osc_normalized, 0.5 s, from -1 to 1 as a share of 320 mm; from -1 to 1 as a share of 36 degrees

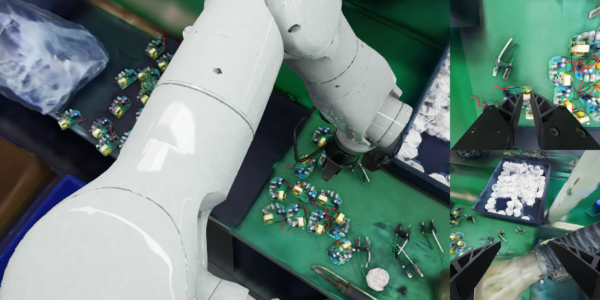R 357 -316 229, 53 14 -83, 25 -97 -1, 89. L 404 85 32, 0 -1 -100, -100 0 0, 18. Camera 39 141 805, 31 20 -93, 55 -83 0

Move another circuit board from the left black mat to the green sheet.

[0.000, 0.000, 0.000, 0.000, 0.000, 0.000, -0.99, -0.003, -0.003, -0.023, -0.002, 0.004, -0.001, 1.00]
